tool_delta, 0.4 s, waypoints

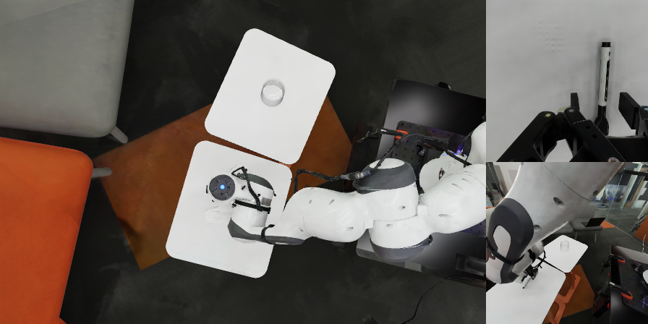R -46 1420 36, 2 100 -1, -100 2 6, 49. Camera 1453, 0 100 10, 100 0 0

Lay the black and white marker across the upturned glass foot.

R500509518497499500499
